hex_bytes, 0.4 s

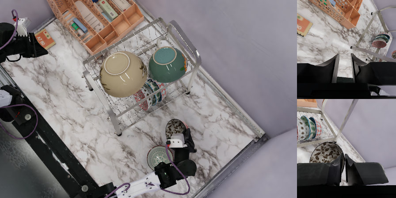R 148 1357 217, 12 13 98, 88 -47 -5, 6. L -457 1351 563, 60 65 46, 80 -54 -28, 35. Camera 1592, 0 97 25, 100 0 0

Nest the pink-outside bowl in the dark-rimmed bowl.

7A27656337406BCAFEFFF80080080080080080094D
